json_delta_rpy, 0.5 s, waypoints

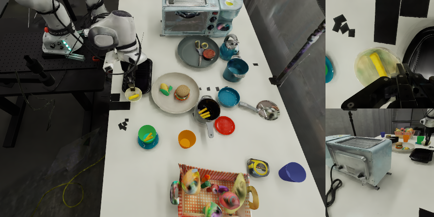R 357 -353 79, -2 -33 -94, -2 94 -33, 5. Camera 460 -863 844, 4 45 -89, 100 -8 1

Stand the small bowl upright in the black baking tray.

{"arm": {"position": {"x": 4.8, "y": 96.4, "z": 7.9}, "rotation": {"roll": 0.2, "pitch": -1.6, "yaw": -1.6}, "grip": 0.00}}
